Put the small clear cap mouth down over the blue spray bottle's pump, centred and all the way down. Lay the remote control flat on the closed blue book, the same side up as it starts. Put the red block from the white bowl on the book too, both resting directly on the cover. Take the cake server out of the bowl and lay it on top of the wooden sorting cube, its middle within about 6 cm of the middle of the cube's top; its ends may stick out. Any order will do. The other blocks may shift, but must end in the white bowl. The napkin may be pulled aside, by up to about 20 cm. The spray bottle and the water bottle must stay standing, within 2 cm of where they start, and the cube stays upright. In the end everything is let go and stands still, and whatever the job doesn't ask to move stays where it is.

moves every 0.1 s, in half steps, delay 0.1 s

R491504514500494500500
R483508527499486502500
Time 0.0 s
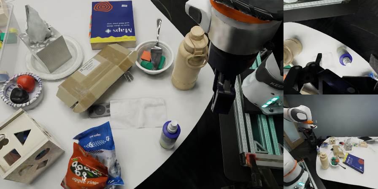C563 R541604304512599495478498403087e645512339

R466516553499476502500
R453522572499468502500
R456520565499472502500
R454522568499468502500
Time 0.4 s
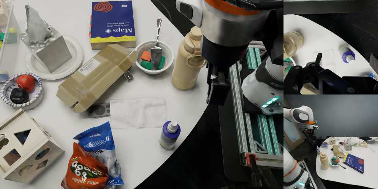C563 R537606310512599496488497401087e643511340

R450524573500464503500
R451522571500466503500
R449524577499464502500
R446524580499462502500
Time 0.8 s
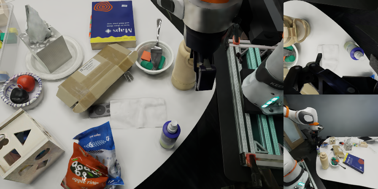C563 R532609319511599497504497400087e638508340

R447522576499464502500
R443522578500462503500
R439520579500460503500
R443518575500464503500
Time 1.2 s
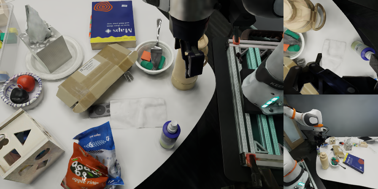C563 R526613330510600498522496403087e632506341

R442520579499464502500
R441522583500460503500
R446520577502464501500
R451522581502462501500
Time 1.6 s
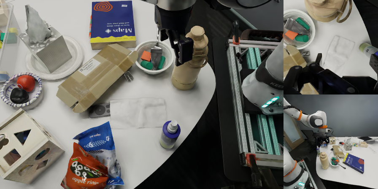C563 R519616341508600499540496408087e625504342

R451524587500460503500
R457522576500464503500
R461526582500462503500
R464528587500458503500
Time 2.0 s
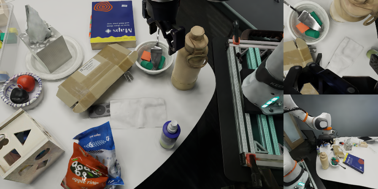C563 R514620351507600499556495417087e618503343

R467524577500464503500
R472526583500462503500
R474530588502458504500
R477526577503464503500
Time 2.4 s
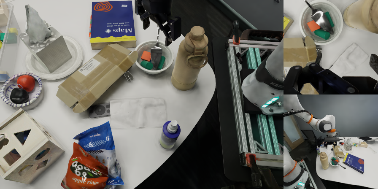C563 R511624361506600499570495429087e612502345

R483530582503464503500
R485532587502460504500
R488528576502466504500
R495532581500462503500
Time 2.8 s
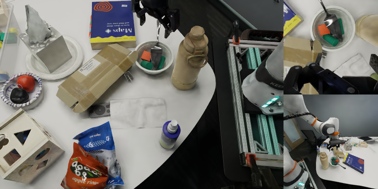C563 R510629371504600500582496443087e607502347

R499534585502460504500
R498530577502464504500
R505534582502464504500
R507536579503462503500
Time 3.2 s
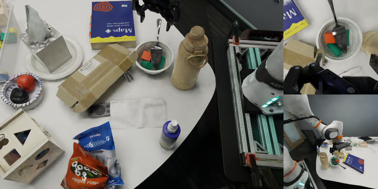C563 R511634382503600499591497458087e603502349

R508534575502464504500
R509532567500468503500
R507526558500472503500
R504522548500478503500
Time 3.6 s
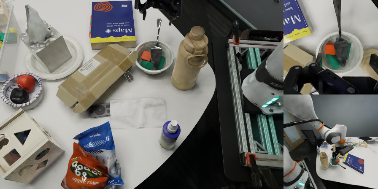C563 R514639391502600500597498474087e599503350

R499516541500482503500
R497512534500486503500
R494508529500490503500
R495508527499490504500
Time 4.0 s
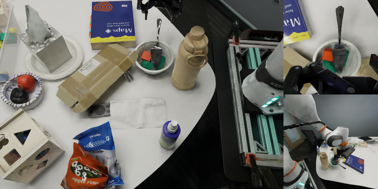C563 R516641395502600500598498483087e596503351

R495506527499490504500
R497508529500490503500
R497508531500490503500
R494506526500492503500
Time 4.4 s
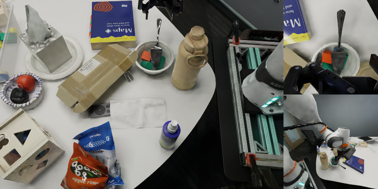C563 R516643397502600500599498487087e595503351

R492504522
R492500516
R493498515
R491498514
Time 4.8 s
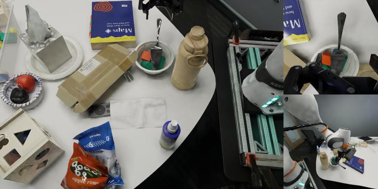C563 R517643399502600500599498490087e594503352

R493498512
R495500509
R498500506
hold
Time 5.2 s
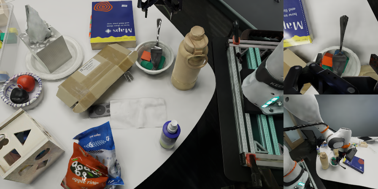C563 R516643400500600500600500490087e593503352

hold
hold
hold
R503518503500502500460
R504534508500502500460
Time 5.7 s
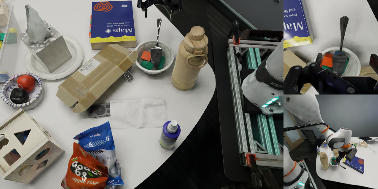C563 R515643401500600500600500490086e592504352

R507562514500502500460
R509578518501500498461
R511568515501500498471
R510564513503500497480
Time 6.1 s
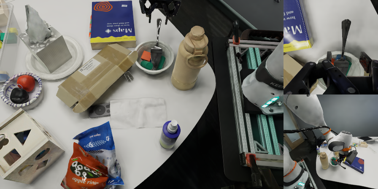C563 R516650403499600499599501489052e586505352

R506556508501500498489
R502540504
R499536502
R497530500
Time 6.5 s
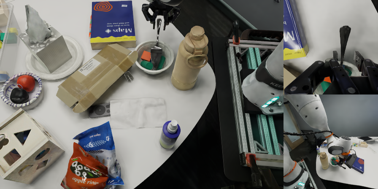C563 R517658404500600500599500489036e577508353

R496526499
R496524499
R494522498
R494522498
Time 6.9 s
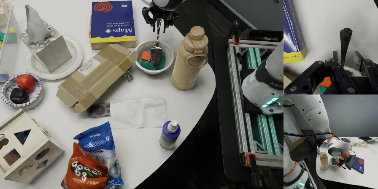C563 R518662405500600500599500489036e573510353

R495520496
R495510496
R495500496
R494496495500500500464
